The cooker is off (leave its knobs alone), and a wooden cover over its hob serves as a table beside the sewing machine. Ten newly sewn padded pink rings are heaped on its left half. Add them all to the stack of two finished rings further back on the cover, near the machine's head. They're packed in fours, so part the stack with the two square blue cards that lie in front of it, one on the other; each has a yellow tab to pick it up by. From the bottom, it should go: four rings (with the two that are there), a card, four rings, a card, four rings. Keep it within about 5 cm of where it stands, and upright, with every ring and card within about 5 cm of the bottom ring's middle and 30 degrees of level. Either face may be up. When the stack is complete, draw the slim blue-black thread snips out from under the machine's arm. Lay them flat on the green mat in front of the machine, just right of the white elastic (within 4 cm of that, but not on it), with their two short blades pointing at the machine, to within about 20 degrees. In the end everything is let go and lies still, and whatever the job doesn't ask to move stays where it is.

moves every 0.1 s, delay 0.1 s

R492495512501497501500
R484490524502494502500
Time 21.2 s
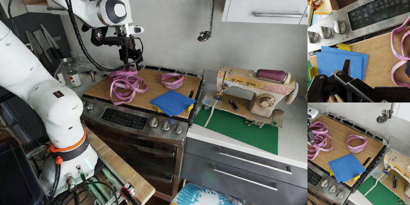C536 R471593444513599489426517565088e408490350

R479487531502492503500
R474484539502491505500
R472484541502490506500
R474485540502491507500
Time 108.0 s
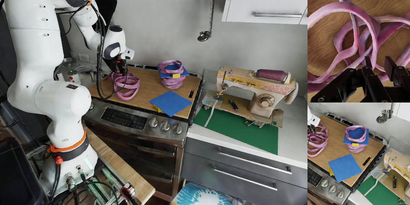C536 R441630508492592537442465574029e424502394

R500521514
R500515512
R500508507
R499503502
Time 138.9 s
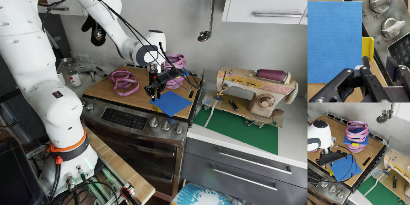C536 R500632431500600501424501435035e433493369

R503538502
R503534502
R502531502
R502523503
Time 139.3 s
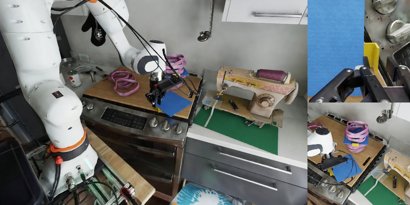C536 R501644431500600500424500435035e439496376

R502517503
R500509501
R498503499
R498500499501499499490
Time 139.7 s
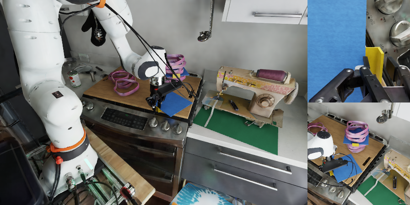C536 R501647431500600500424500435035e441498378

R498499499501499499490
R498499499501499499491
R498499499
R498499499501500499476
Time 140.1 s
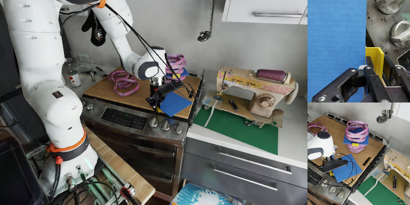C536 R501647431500600500424500435025e441498378

R498500499500500499476
R497500498500500500477
R497499498500500500493
R497499498
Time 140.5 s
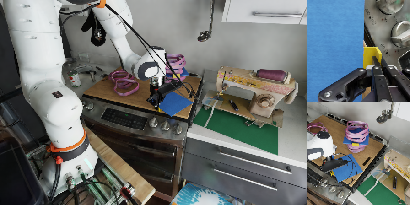C536 R501647431500600500424500435005e441498378

R497499498
R497488498
R497477497
R495465485
R494454472500502500496
R495438464
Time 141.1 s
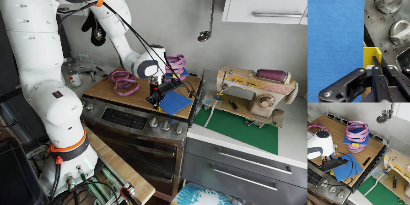C536 R500643430500600501424500435005e437496374

R498425460499503500496
R503415468
R507411478
R510412494498501498496
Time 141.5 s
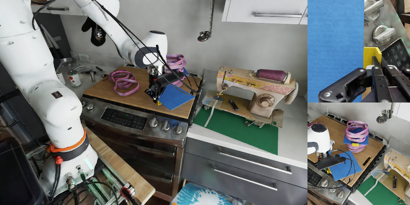C536 R499623423498600502422500437005e427491360

R513415506498502498496
R515423523497504498496
R515430536496505498496
R512440550495506498496
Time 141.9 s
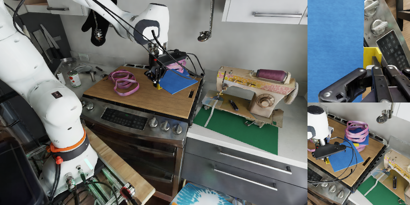C536 R500597430498600505422501438005e419490352

R511448559495507498496
R511461557494507499496
R513472553494507500496
R515480549494506500496
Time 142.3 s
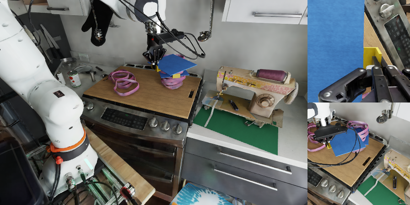C536 R499585444499600504420502440005e421490356

R516487536495506500496
R515488537495506500496
R513487540496507500496
R511485546496507500496
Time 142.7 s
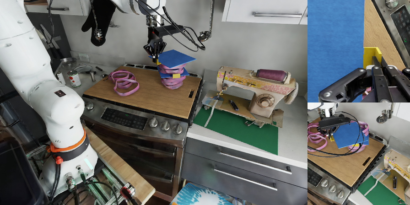C536 R500583456499600503419501441005e426491363

R511487538496506500496
R511491540496506501496
R512494543496507501496
R512495548497508501496
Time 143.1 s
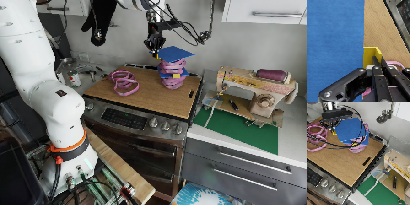C536 R500580467499600502418500443005e430493371

R511496540497507500496
R511501542497507501496
R511504543497507501496
R512505546497507501496
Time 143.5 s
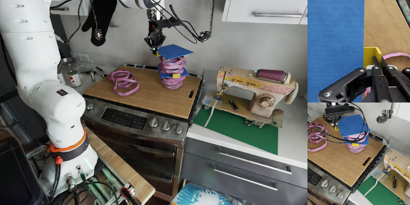C536 R500581479499600502416500445005e434496379

R511504540497507500496
R511506536497507500496
R511506531497506500496
R511505527497506500496e520520525
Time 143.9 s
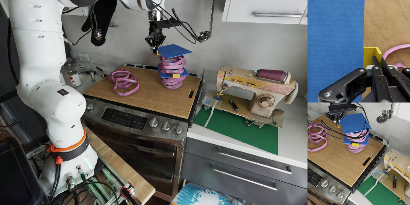C536 R500584490498600502415499447005e439501388

R511504523497506500496e519519522
R512503519497506500496
R515502513497506499496
R516501510497505498496
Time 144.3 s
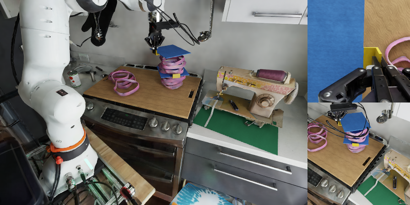C536 R499586496496600502415498448005e441504392

R515501508497505498496
R514501508496505498496
R514501508496505498496
R514500506496505498496
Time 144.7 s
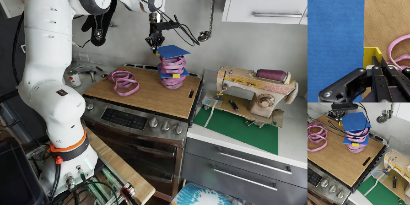C536 R499586499496600502414498448005e442506394

R514500504496505497496
R514499501496505497496
R514498500496505497496
R513498499496505497496
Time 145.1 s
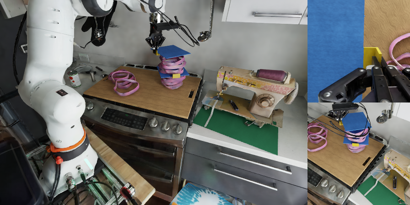C536 R499587500495600503414497449005e443507395

R513498499496505497496
R513498500497504497496
R510498501499502498496
R506498501
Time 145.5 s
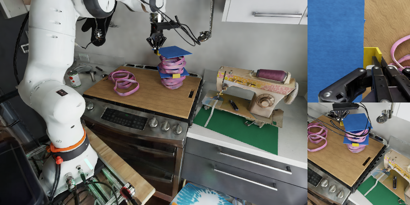C536 R502587500498600500412498452005e444508396

R503498500
R501498499
R499498499
R498499499
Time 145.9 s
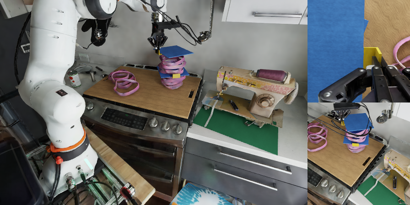C536 R503587500498600500412498452005e445509397

R498500499
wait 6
R501508499
R503517500
R503523501
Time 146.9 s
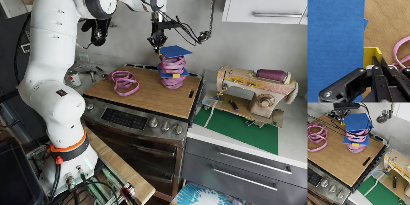C536 R503587500498600499412498452005e445509397

R503525502
R503522503
R503518503
R502511501
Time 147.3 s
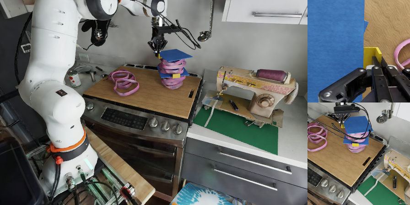C536 R503593499497600499412497452005e445509397

R501506500
R501504500501500498524
R501503500501500498524
R501502500501500498523
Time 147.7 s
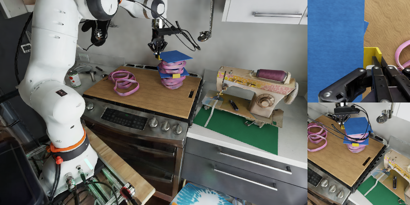C536 R503595499498600499412497452023e446510397

R500501500501500499511
R500489500
R500476500
R486466493503498501500
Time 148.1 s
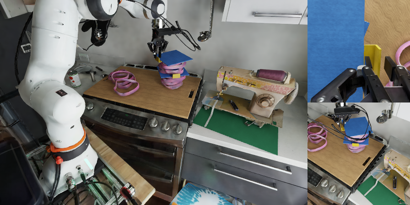C536 R503594499498600499412498452029e445509396

R471459485504496503500
R458463478505494505500
R450472473506493507500
R446480470507492508500
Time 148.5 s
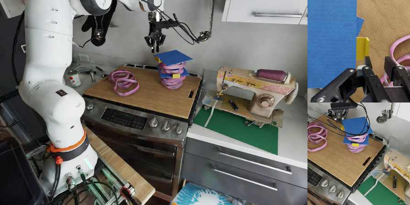C536 R496583497498600502414499450029e441504391

R458489475506493507500
R459501480507493507500
R458512485508493507500
R455520487509493508500
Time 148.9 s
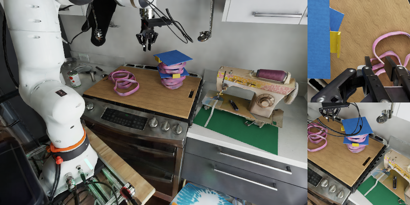C536 R483582491492600506417497444029e434497382

R465516489507495506500
R467518488507495506500
R466520489507495506500
R463524489508494507500
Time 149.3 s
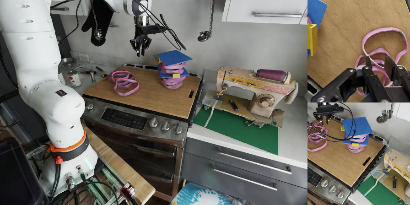C536 R475589488488599508420495441029e431495378

R469519491507495506500
R469520490507495505500
R468521491508495505500
R464524490509495506500
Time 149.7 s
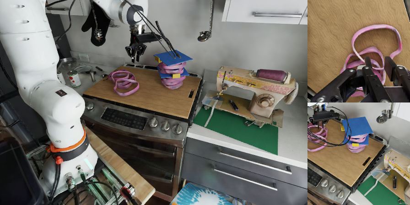C536 R467598485484598511423494437029e428494376

R470519492508496505500
R470519491507496505500
R468520491507496505500
R465523491508495505500
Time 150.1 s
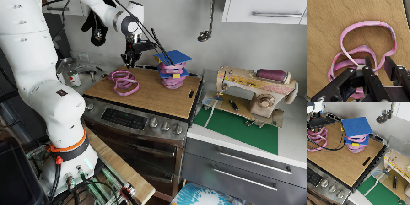C536 R458606483480597513425493434029e427493375

R471518492507496504500
R471519492507496504500
R470519492508496505500
R468521492508496505500
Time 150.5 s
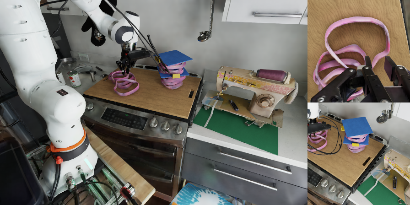C536 R449615480475596516429493430029e425493375

R474517492507497504500
R477515494507497503500
R480512496507498503500
R482510498506498503500
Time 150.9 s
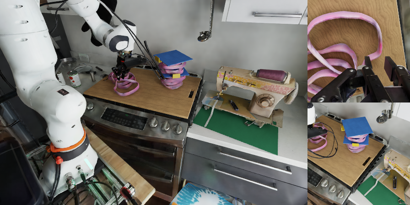C536 R442622477472594518431494428029e425493375

R484508498505498503500
R486506500505499503500
R489505502505499502500
R491505503505499502500
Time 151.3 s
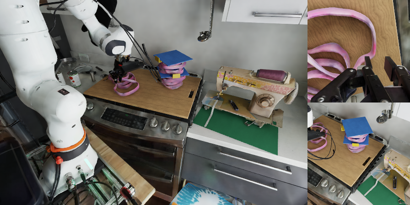C536 R438625475470594519433493426029e424493375

R492505503505499502500
R492505503505499502500
R492506504505500502500
R493504504504500502500
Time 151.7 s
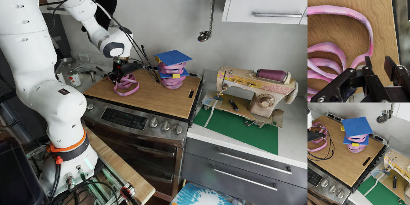C536 R436627474469593520434494425029e424493375

R495503505504500502500
R497501506503500502500
R498500507503500502500
R499500507503500502500
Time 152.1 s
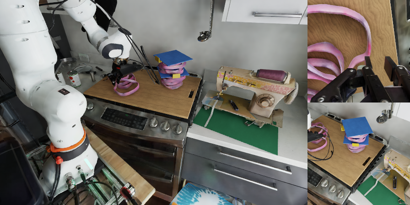C536 R435628474469593520434494425029e423493376

R499500507503500502500
R499500506503501501500
R500501505
R500501504
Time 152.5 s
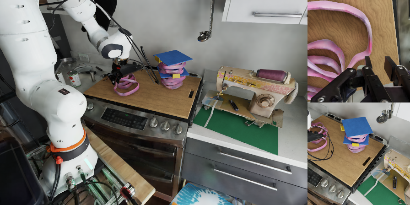C536 R434627475468592523434495425029e424493376

R501502502
hold
hold
hold
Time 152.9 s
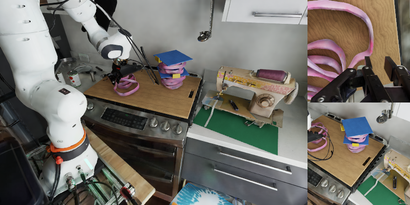C536 R434628475468592523434496425029e424494376

hold
R499499501
R499499501
R500499501
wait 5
R500514503500500500506
R500529506500501499506
R500530506500501499506
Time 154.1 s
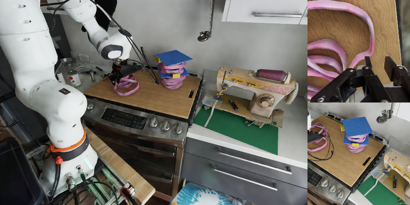C536 R435629476469592524433496426034e425494378

R496536507
R493536508
R491532510
R490529510
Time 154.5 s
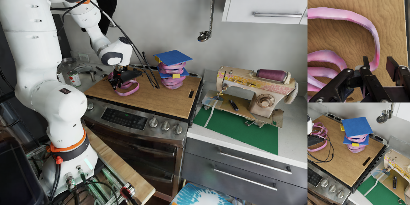C536 R434640477469592524432496426035e428497385

R491521509
R492515508
R494508504
R496503500
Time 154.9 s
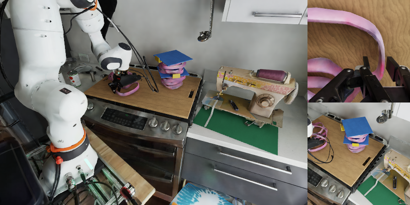C536 R432646479469592523433496426035e430500390

R497500499501500500490
R497499499501500499490
R497498499501500499491
R497498498
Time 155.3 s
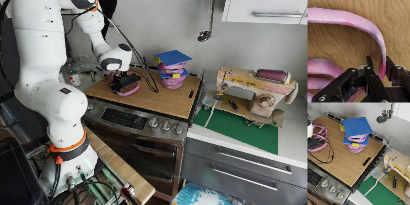C536 R432647479469592524432496426025e430501391

R496499498500500500476
R497499497500500500476
R497499497500500500477
R499499497500500500493
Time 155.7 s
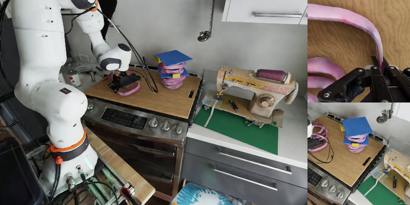C536 R431646479469592524432497426007e430501391

R500499496500500500494
R501499496500500500494
R501488496500500500494
R501478496
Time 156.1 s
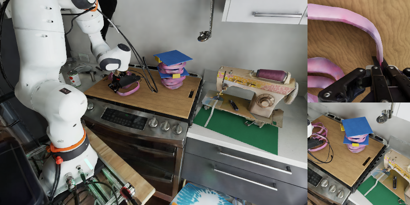C536 R431646479469592524432497426007e429500390

R502459497
R503443497499501500494
R505427497
R508417495497503499494
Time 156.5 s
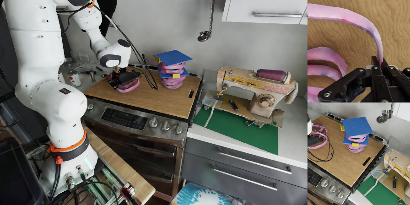C536 R432633481468591526432497426007e426496382

R510413493497504499494
R512413493496505499494
R518416497496505499494
R525419501496506499494
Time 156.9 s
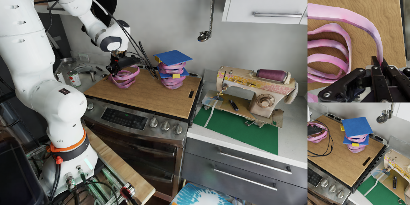C536 R433612481469591526430497428007e420492370

R536426507495508499494
R545432511494509499494
R556441516494510499494
R563449519493511499494
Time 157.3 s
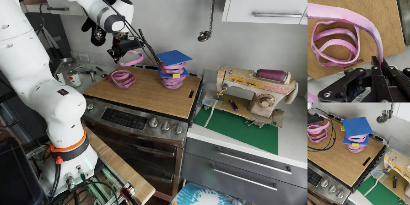C536 R443590485470591527426496433007e418491364

R562461520493510499494
R558473521493510499494
R555483522493509500494
R542491518493507500494
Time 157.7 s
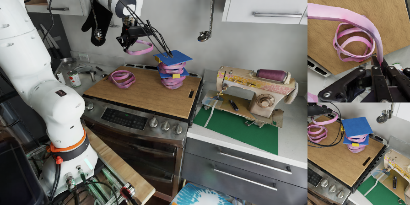C536 R458578490472592529420495440007e422491367

R543491517493507499494
R545488516492508499494
R550484516492509499494
R543486513493507499494
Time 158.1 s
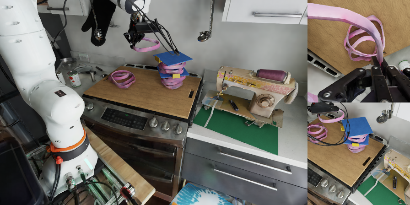C536 R469574495473592528417492445007e428493373

R546487514493507498494
R548488514493508498494
R552487516493509498494
R545490512493508498494
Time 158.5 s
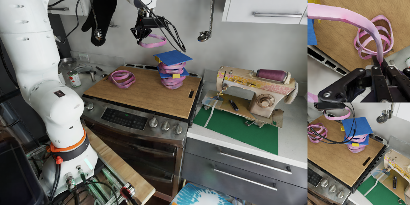C536 R479569499474592529414491449007e433496379

R548495513493508498494
R551500514492509498494
R556503516492510498494
R547504513492509498494
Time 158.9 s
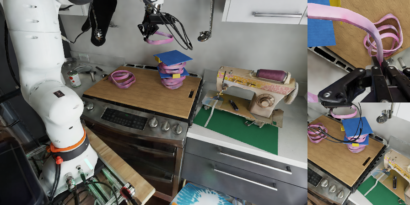C536 R488568503475593529412490454007e439499384

R545514512492508498494
R544523511492509498494
R544529510492509498494
R538525507493508498494
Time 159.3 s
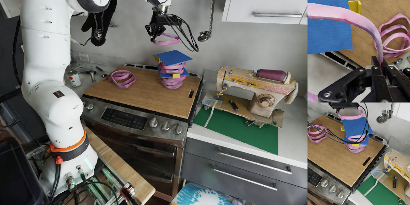C536 R497573507475593528410488459007e445505390

R533526505493507497494
R527524503494506497494
R523522502494506496494
R522519501495505496494
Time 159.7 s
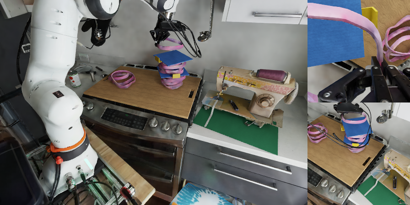C536 R502580509475593527409487462007e449509394

R521517500495505496494
R520514500495505496494
R519513499495505496494
R518513499495504496494
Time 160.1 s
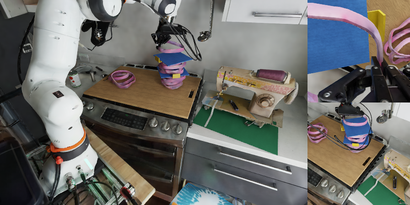C536 R504584509475593527408486463007e450510395

R518513499495504496494
R518513499495504496494
R518511499495504496494
R517508499495504496494
